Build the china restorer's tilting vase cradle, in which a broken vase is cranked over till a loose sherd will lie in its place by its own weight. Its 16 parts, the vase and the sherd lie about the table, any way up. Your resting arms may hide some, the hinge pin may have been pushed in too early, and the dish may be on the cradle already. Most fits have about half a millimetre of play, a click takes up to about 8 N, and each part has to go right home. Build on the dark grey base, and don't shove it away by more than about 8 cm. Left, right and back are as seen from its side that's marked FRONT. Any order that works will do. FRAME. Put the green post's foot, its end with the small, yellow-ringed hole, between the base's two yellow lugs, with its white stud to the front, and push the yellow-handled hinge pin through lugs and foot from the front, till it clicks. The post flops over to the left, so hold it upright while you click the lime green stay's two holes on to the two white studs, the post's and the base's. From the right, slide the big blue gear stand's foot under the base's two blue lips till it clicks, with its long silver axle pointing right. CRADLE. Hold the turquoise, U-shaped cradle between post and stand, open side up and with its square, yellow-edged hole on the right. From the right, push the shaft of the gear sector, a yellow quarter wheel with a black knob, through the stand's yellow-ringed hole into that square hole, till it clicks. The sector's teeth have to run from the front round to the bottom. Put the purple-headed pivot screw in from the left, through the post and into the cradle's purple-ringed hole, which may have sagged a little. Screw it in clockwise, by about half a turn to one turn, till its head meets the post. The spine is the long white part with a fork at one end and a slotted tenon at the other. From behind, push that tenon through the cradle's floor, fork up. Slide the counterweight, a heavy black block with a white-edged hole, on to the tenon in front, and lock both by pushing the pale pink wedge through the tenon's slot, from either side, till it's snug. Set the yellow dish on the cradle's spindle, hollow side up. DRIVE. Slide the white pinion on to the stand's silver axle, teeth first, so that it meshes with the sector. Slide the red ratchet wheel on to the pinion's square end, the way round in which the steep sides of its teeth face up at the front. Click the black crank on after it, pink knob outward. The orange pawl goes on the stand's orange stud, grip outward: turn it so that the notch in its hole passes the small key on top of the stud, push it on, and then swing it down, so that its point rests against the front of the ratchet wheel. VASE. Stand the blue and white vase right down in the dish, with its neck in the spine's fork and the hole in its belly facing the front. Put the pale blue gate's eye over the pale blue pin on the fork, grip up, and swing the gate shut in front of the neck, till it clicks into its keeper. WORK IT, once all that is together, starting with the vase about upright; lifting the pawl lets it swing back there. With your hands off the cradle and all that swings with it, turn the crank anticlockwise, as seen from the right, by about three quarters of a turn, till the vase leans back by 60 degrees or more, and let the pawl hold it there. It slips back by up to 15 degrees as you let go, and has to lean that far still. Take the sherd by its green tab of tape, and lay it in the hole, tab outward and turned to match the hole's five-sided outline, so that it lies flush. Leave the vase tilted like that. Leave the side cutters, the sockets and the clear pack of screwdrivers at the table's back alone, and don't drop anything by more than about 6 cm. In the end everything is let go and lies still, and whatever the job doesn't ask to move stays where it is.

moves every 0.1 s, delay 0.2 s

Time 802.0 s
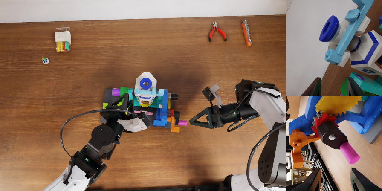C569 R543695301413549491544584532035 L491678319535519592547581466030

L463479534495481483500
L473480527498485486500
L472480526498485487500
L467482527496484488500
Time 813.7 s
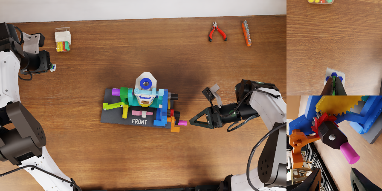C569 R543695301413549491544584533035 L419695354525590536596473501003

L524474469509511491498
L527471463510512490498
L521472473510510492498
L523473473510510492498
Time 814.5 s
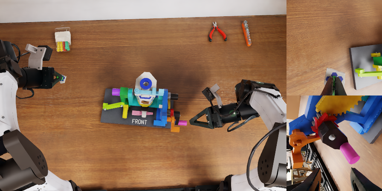C569 R543695301413549491544584533035 L433685337545580540589461477003

L526482468511509491498
L528483466511509490498
L523482473511508491498
L522485480510507492498
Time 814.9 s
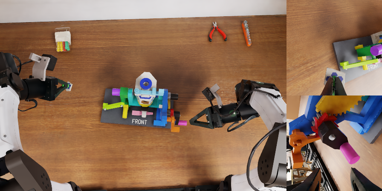C569 R543695301413549491544584533035 L441681329554573542584458466003

L521491484509506493498
L521494486508505494498
L519493488507504495498
L518493489506504495498
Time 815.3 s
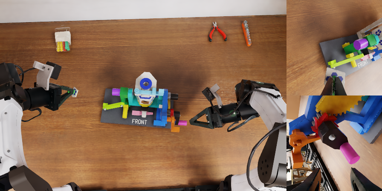C569 R543695301413549491544584533035 L446680323560567544579456458003

L517493491505503495498
L515494491504503495498
L515494490503503495498
L515494490504503495498
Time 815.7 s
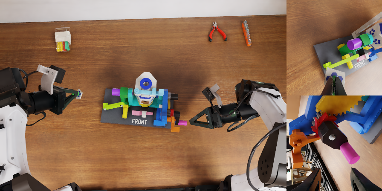C569 R543695301413549491544584533035 L450680322563563545577457453003

L513494492504502496498
L510493493503501496498
L508493494502501496498
L507494494501501496498
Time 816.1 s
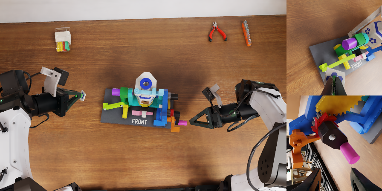C569 R543695301413549491544584533035 L452680321564562545576457451003

L506494494501500497498
L506494494501500497498
L505495495
L504497497
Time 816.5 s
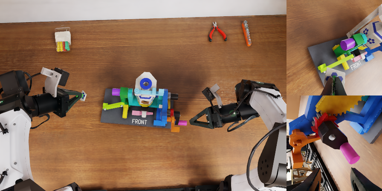C569 R543695301413549491544584533035 L453679320565561546575457450003

L502500498
hold
hold
hold
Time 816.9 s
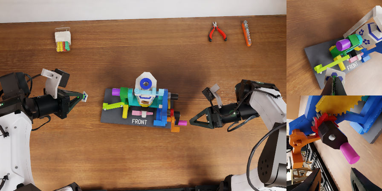C569 R543695301413549491544584533035 L454678319566559546574456450003

R504500501507497501500
R508500502513494501500
R508502503519491502500
R507504503522489502500
R505506502523488502500
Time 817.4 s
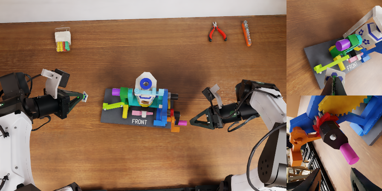C569 R543695302413549492542581541035 L454678319566559546574456450003

R504507502524488502500
R504509502524488501500
R503510501523488502500
R502511499522488502500
